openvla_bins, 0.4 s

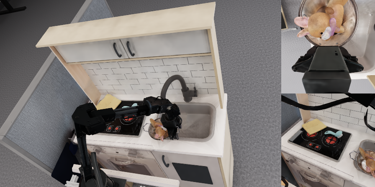R 134 143 931, 31 61 72, 29 -79 54, 37. Camera 853, -33 -62 -71

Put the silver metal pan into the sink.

185 98 154 126 126 123 0
